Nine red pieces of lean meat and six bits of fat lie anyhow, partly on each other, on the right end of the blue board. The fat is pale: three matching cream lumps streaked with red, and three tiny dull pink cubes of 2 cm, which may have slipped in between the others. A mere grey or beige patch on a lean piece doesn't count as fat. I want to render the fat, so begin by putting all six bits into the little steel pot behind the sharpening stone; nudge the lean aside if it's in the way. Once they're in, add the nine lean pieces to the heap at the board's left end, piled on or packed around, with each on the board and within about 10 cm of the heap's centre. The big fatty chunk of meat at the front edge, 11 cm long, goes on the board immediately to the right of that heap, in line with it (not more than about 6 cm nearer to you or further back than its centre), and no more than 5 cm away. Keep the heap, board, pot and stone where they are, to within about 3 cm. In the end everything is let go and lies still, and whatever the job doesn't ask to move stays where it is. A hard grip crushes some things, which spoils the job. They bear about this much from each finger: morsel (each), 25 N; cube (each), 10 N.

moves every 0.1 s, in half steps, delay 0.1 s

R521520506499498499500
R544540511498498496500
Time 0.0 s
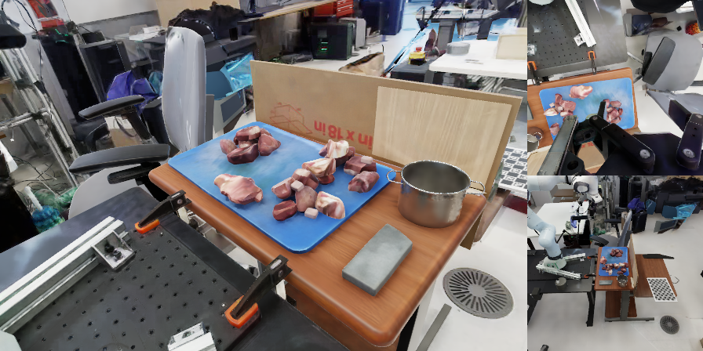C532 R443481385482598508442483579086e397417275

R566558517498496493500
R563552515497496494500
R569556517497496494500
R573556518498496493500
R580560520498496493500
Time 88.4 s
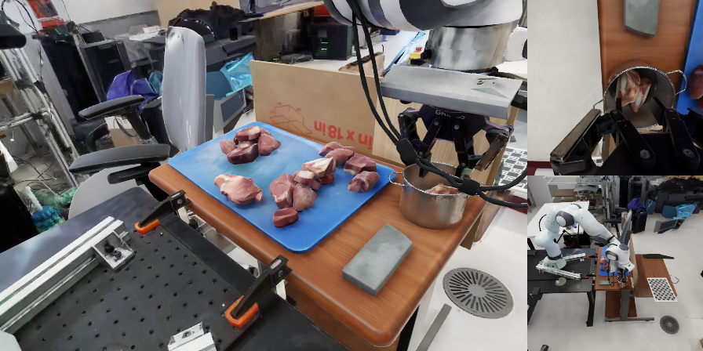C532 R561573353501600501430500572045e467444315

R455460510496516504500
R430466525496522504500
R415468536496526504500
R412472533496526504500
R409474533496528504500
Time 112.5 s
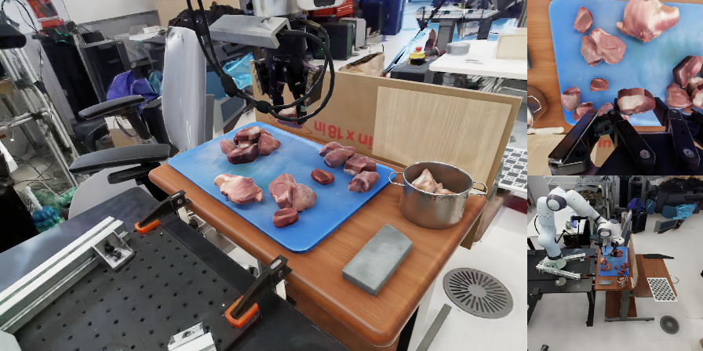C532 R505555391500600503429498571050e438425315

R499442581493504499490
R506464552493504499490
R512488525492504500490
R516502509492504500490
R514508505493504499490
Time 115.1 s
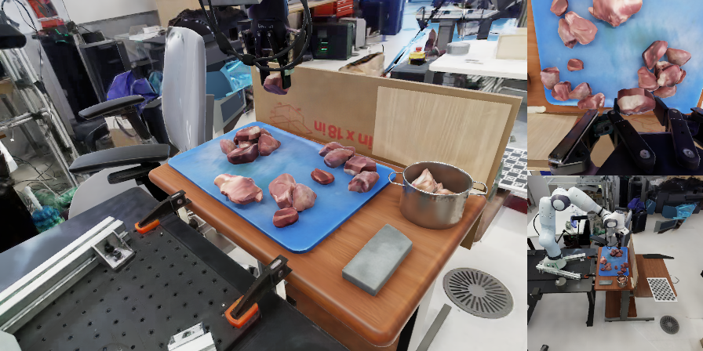C532 R498547408500600499425501566050e437428322

R447534581501472501490
R468532563501478501490
R471536563501478501490
R469540569503476500490
R462542576503472500490
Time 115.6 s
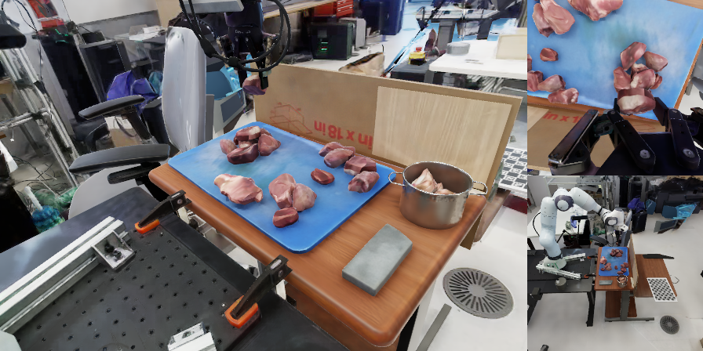C532 R489551418500600498417501556050e436430327

R455552584503470500490
R454558588503470500490
R463558581504474501490
R469568578504474501490
R473576573506472503490
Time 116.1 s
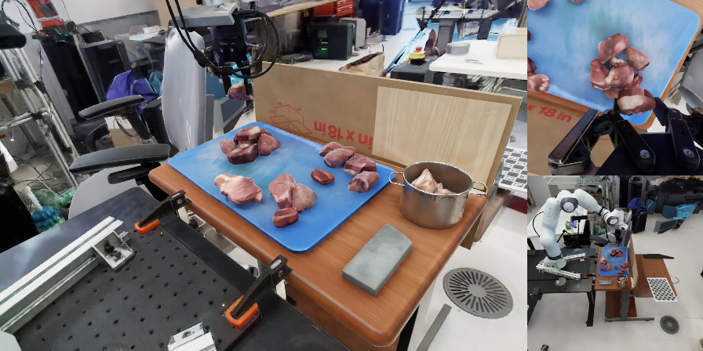C532 R479557428500600497410502543050e437435333

R483584563507472501490
R488590554507474501490
R497570541507482501490
R501564534507488501490
R505556530507492501490
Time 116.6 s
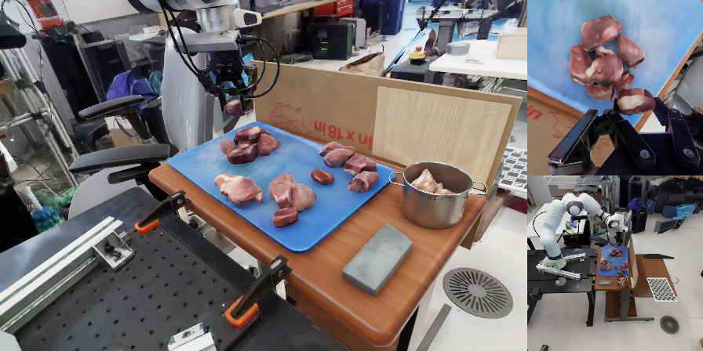C532 R475569434500600497405501531050e439441340

R505554527507494501490
R505552524507494501490
R505548524508494500490
R507542522507496498490
R507538522507496498490
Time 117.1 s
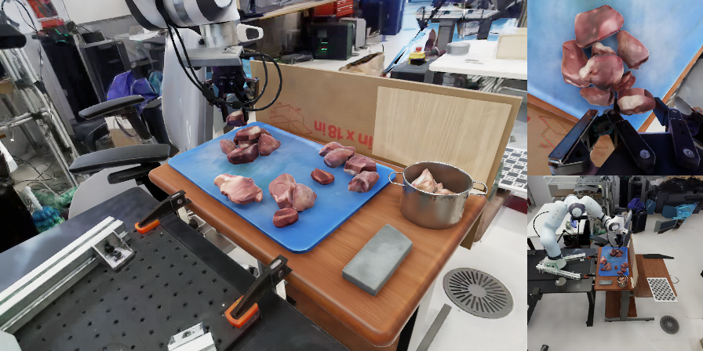C532 R475576435500600497404501529050e441445343

R507536522506496500490
R507536522507498501490
R507536522507498501490
R505530521508498500490
R506524520507498498490
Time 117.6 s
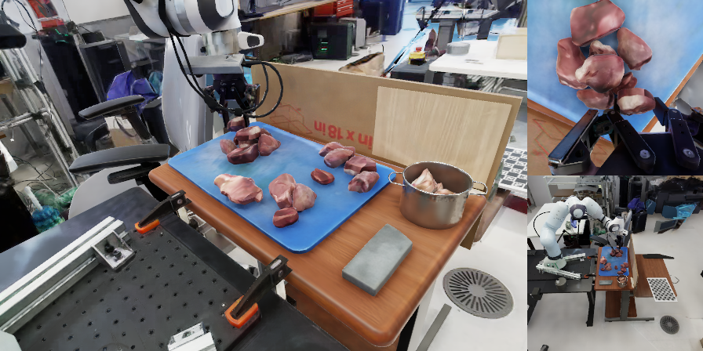C532 R475580435500600497404501529050e441447344

R506518520507498498490
R508516518506498500490
R506516520506498500490
R505516518506498500490
R505516515506498500490
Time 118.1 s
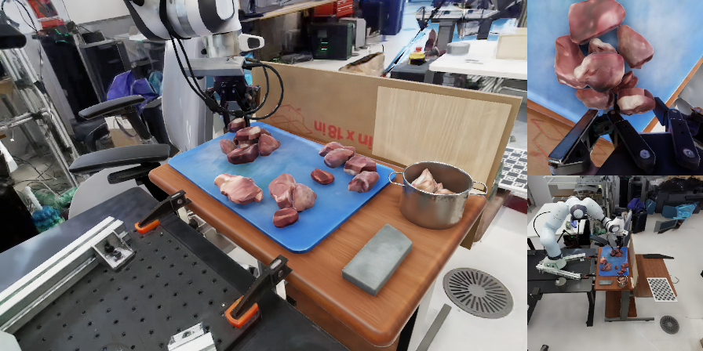C532 R475580436500600497404501529050e442448345

R503512511
R503506506
hold
hold
hold
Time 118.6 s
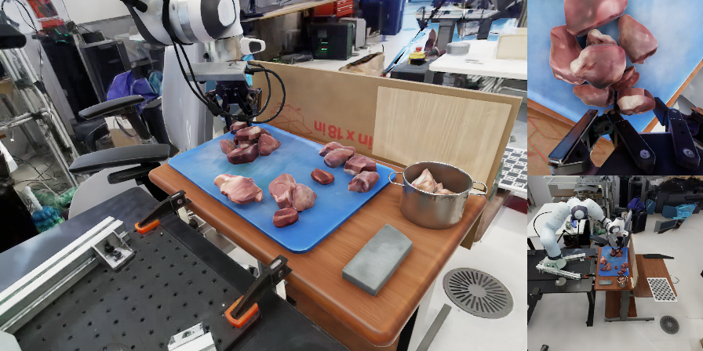C532 R476582438500600499404501528050e442450346

hold
hold
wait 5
R497498497500500500514
R497496497500500500512
R497468497500500500512
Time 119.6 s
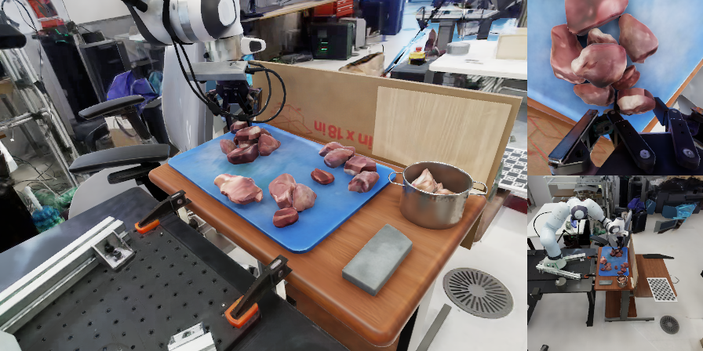C532 R476582438501600500404501528052e442449346

R497440497500500500507
R500426494
R502420486499498501500
R511428464496496504500
R522440447496494504500
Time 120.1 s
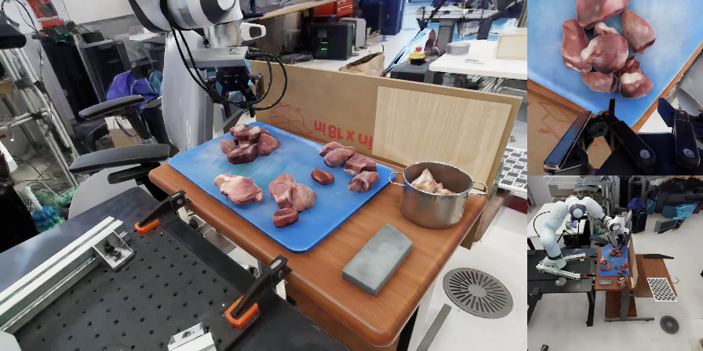C532 R478574440502600502404501527062e442446343

R540458428493492505500
R549472417493492505500
R551480416493492505500
R549486415496492504500
R549490417496492504500
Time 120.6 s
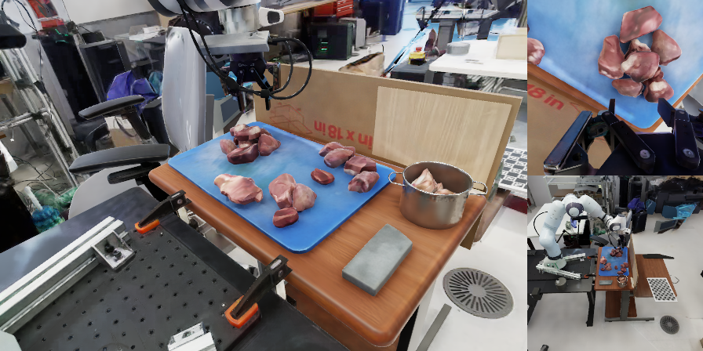C532 R489568430502600501403501523062e444441337

R548490419497492503500
R551492422497492503500
R551492424499492501500
R552492426500492503500
R554494427501490501500
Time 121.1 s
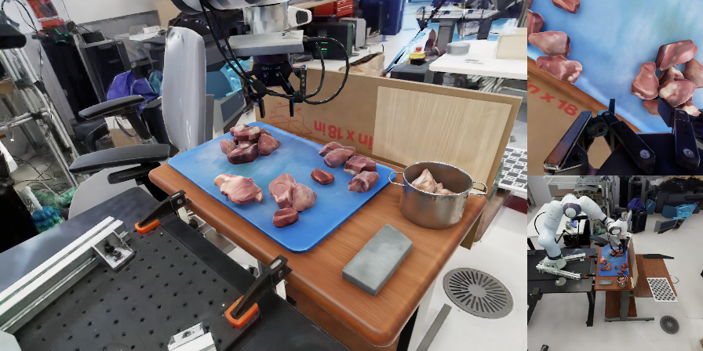C532 R502568416501600499402501518062e448439331

R558494428501490501500
R558494428501492501500
R557494430501492501500
R558494431500492500500
R558494431501492499500
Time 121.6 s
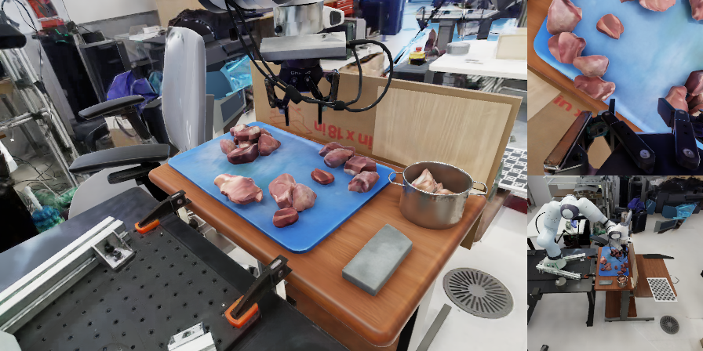C532 R516569403500600499401500513062e453439326

R558494431501492499500
R560494433503490500500
R554494436501492501500
R538494453501494501500
R531494463
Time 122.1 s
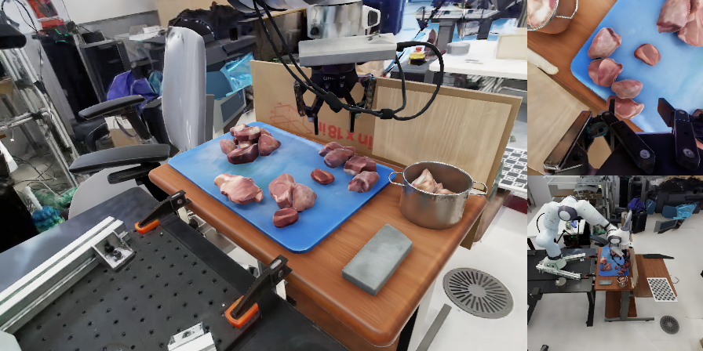C532 R528569390500600499400500508062e457439322

R526496472500494500500
R525496476
R525496479
R522496482
R519496485
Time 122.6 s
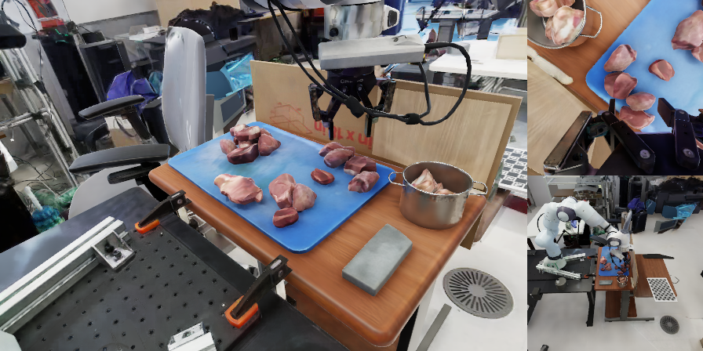C532 R534569384500600499400500505062e458439319

R517498488501498501500
R517498491
R517498491
R515500492500498500500
R511500497
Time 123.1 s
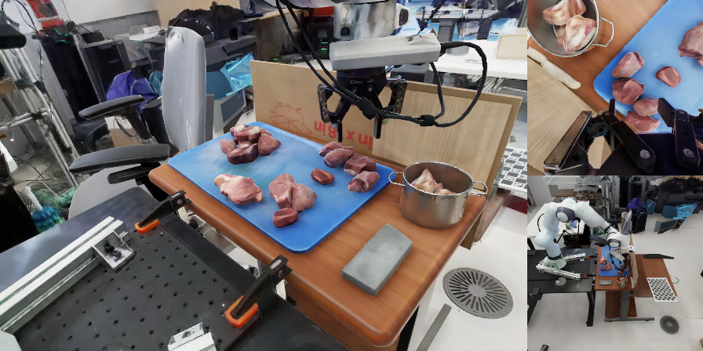C532 R537569381500600500400501504062e459439318

R506500500
R503502503
R503502503
R503502503
R503502503
R503502503
R503502503
R503502503
hold
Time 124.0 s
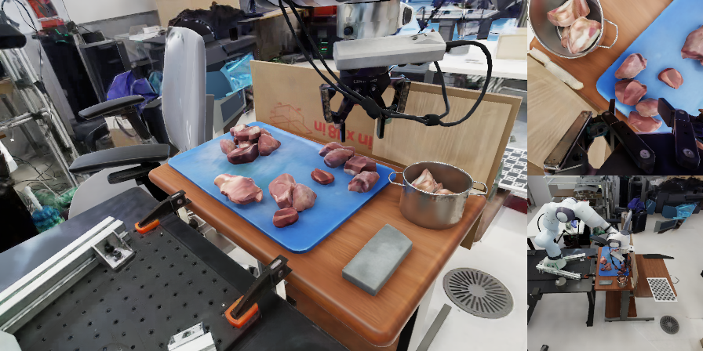C532 R538568381501600500400501503062e459439318

hold
hold
hold
hold
hold
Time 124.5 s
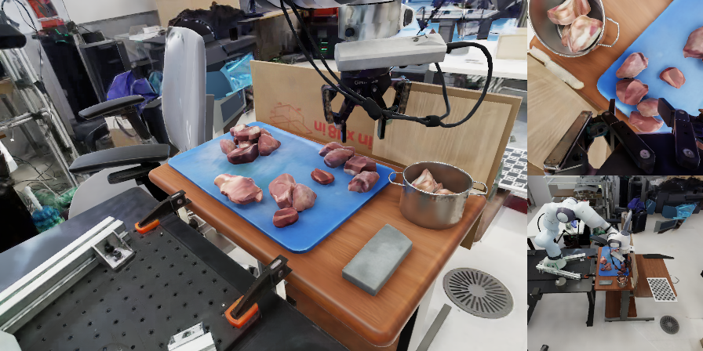C532 R538569381501600500400501503062e460439318

R496498499
R497526497499500501518
R497548497499500501518
R497558497500500500516
R503562500501500499507
R509556505
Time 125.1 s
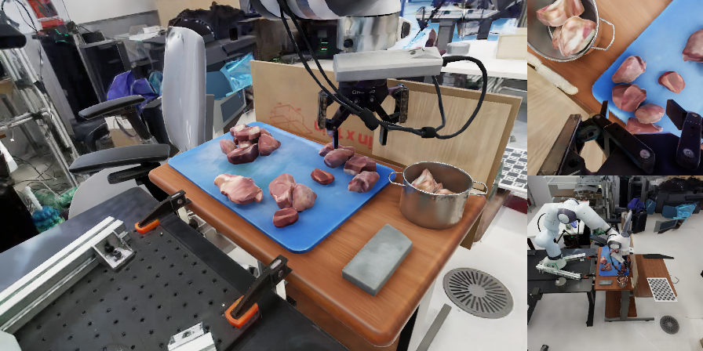C532 R537574380498600499400498503081e461441319

R512546505
R513538507
R513530507503498494500
R513526507503498494500
R513524507503498494500
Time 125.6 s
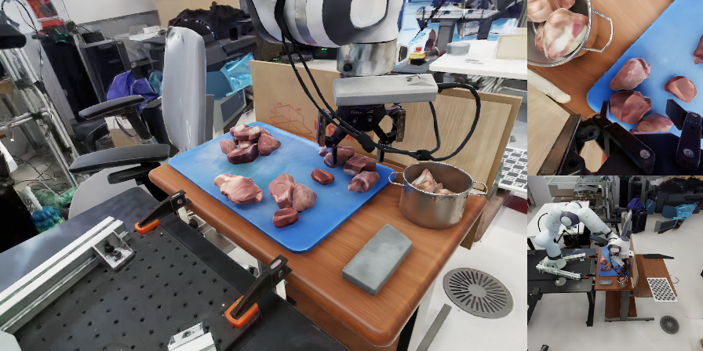C532 R536582380497600499400497503081e465445321

R512522505503500494500
R512522505503500494500
R513518504503500494500
R512514505503500494500
R512508505503500494500
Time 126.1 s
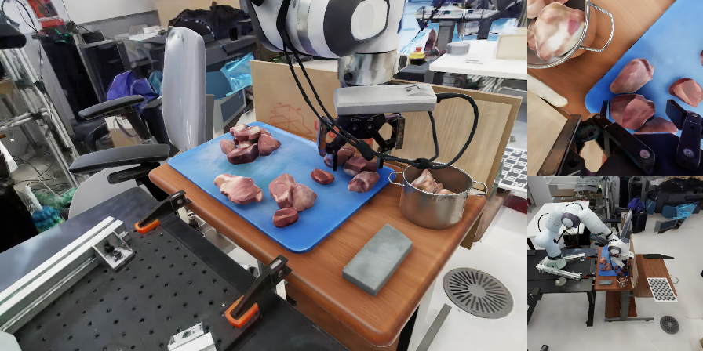C532 R536585380497600499400497503081e466447322

R512504505501500493500
R512502505503500491500
R510502504501500493500
R507504501
R501504499
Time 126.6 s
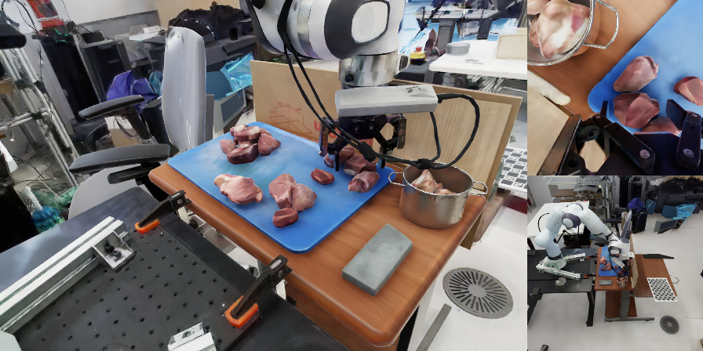C532 R538586381499600500400499503081e466448322

hold
hold
hold
R497498497
R497498497
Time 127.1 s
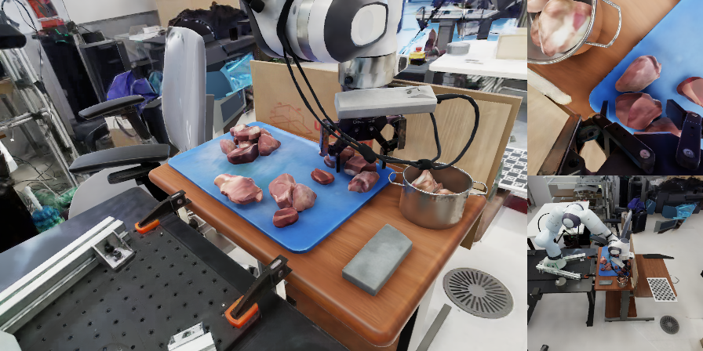C532 R538586381500600499400500503081e466448323

hold
hold
hold
hold
R499498499500498500460
R499498499500498500460
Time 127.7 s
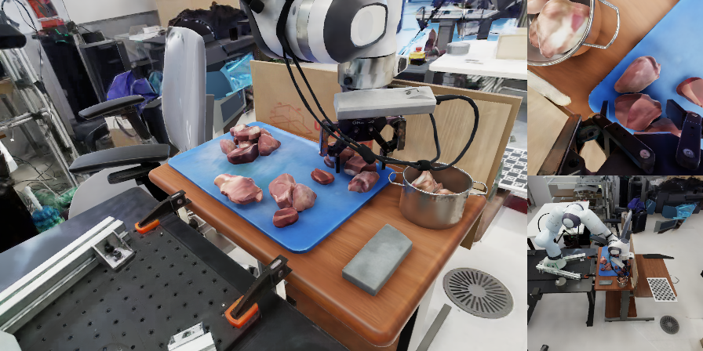C532 R538586381500600499400500503079e466448323

R499498499500500500460
R499498499501500501460
R499498499501500501460
R499498499501500501460
R499498499501500501460
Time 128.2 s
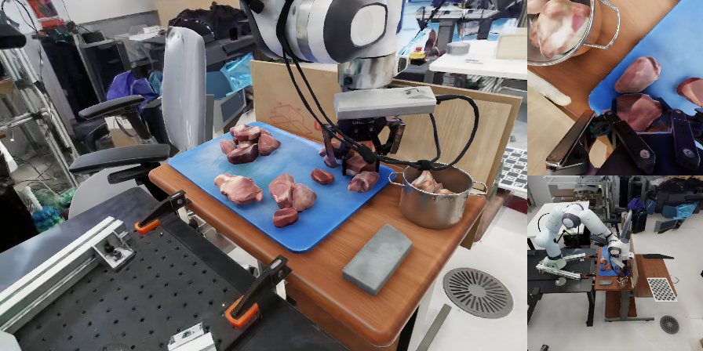C532 R538586381500600499400500503056e466448322

R499498499501500501460
R499470499501500501460
R499440499
R497420500501510501490
R490412502500520503490
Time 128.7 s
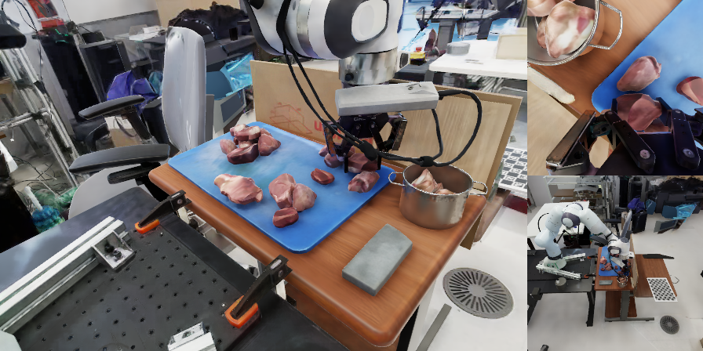C532 R539583381501600500400501504056e465447322

R480424504499534504490
R473442505499544504490
R466460510499550507490
R465470511497554506490
R465474514497556506490
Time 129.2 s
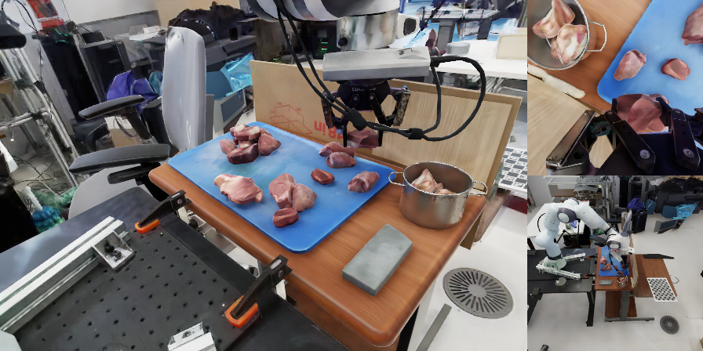C532 R538572382502600501403502525056e460440320

R467474515497556506490
R465474514497556506490
R465472514497556506490
R465472514497556506490
R465472514497554506490
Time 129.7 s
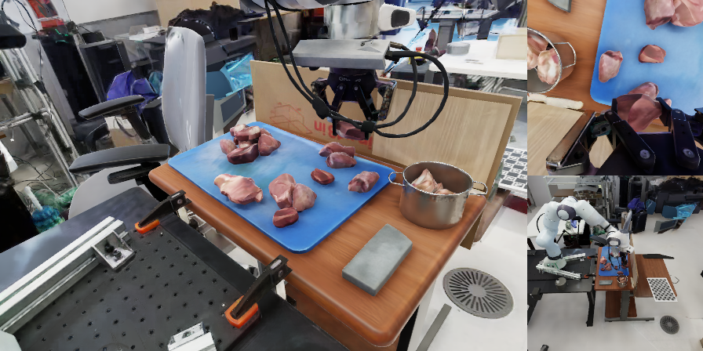C532 R534568386502600501419501559056e455438322

R465472514497554506490
R465472514497554506490
R462470517497556506490
R460468520499556504490
R436448536499556504490
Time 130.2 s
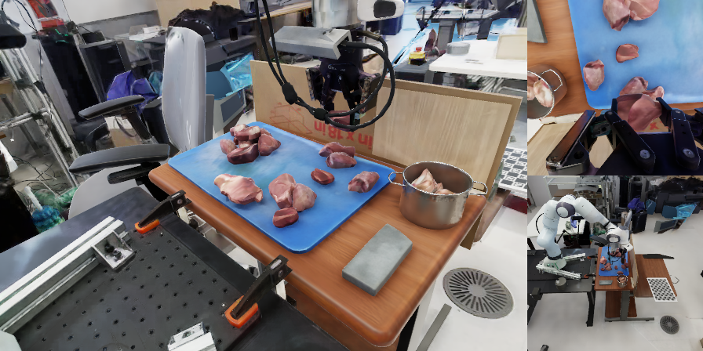C532 R530564388502600501440501580056e451435323

R414428551499556507490
R396412565499554507490
R388402571499554507490
R413424547497540506490
R442450525497524506490
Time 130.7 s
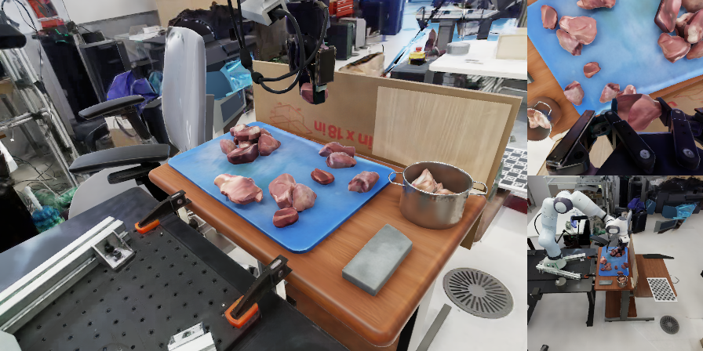C532 R516552400502600501469499595056e443431323

R472476501496512504490
R490494490496508504490
R494500489496506504490
R491500495496504504490
R490498499496502504490
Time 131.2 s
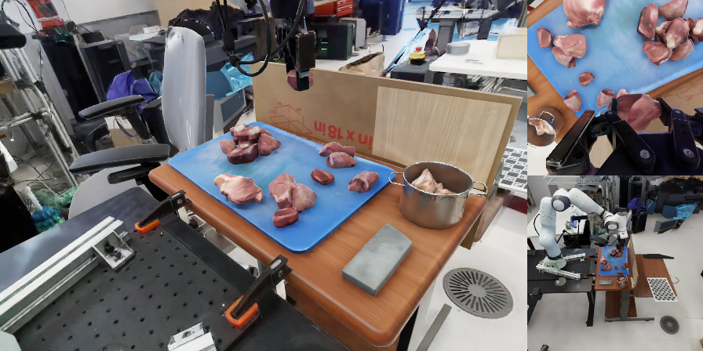C532 R512547402502600501476499597056e439428321

R490496502496502504490
R492496500
R494494503
R499494504
R502496504
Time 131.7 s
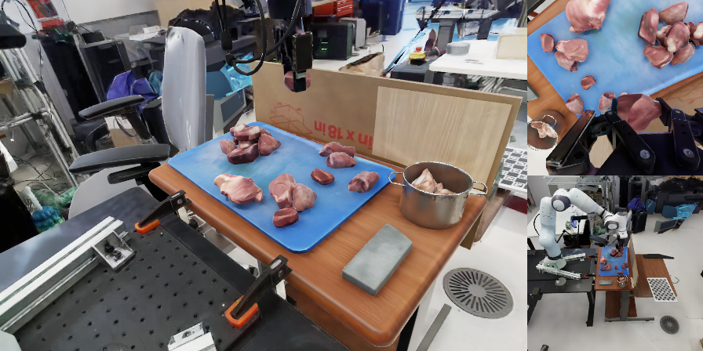C532 R510547401500600500477501597056e439428321

R503498503
hold
R501504501
R501504501
R501504501
R501504501
R501504501
R501504501
R501504501
R472510507
R442516509
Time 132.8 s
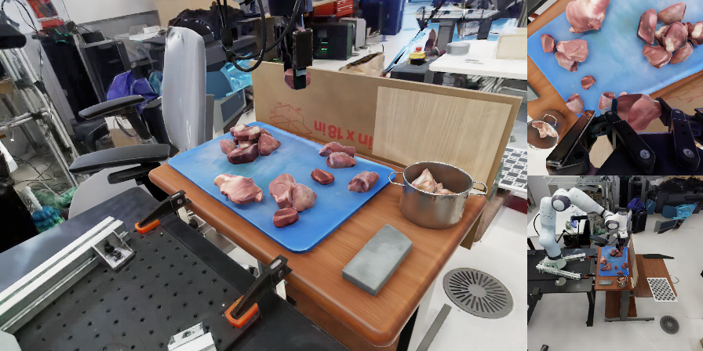C532 R510547402500600499477500597056e439428322

R418520512
R404524512
R400522511
R401518507504502496490
R426508500505502494490
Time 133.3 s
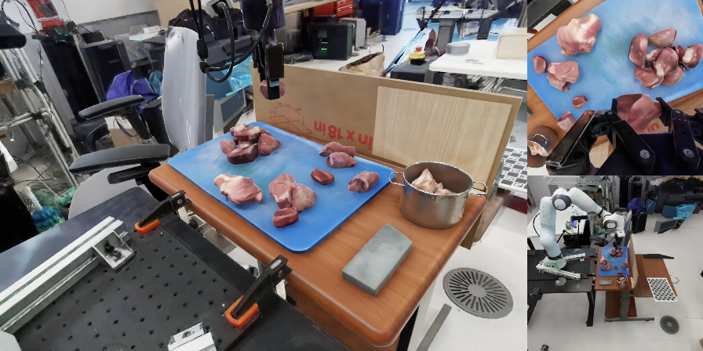C532 R496552405497600497476502597056e436428323

R429510497505502494490
R428514496505502494490
R418522497505500494490
R412530501505500494490
R411536502504500493490
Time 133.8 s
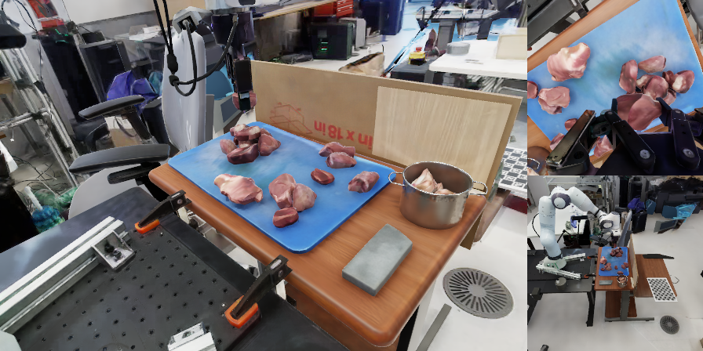C532 R482557407497600498477502597056e432427323

R421536500504500493490
R431544498504500493490
R438556500504500493490
R455550499504500493490
R466564501505500494490
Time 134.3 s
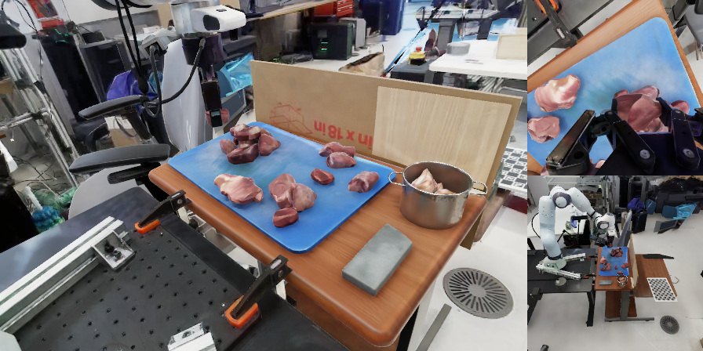C532 R467565408497600498477502597056e429427325

R476568502505500494490
R486558503505500494490
R493556502504498496490
R497550503504498496490
R500546506505498494490
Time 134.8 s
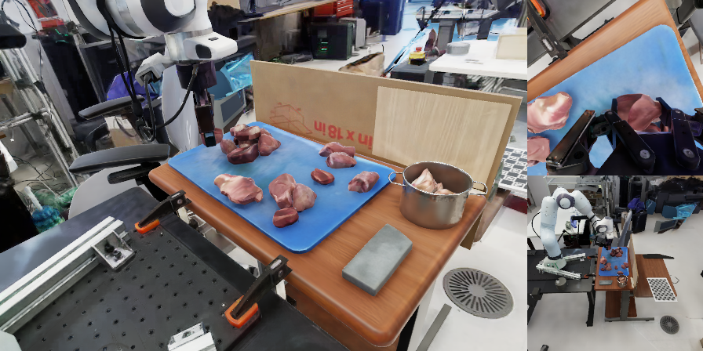C532 R462575408497600498478502597056e430430330

R502542507505498494490
R502536507505498494490
R502530507504498496490
R502524507504498496490
R502522510504500496490
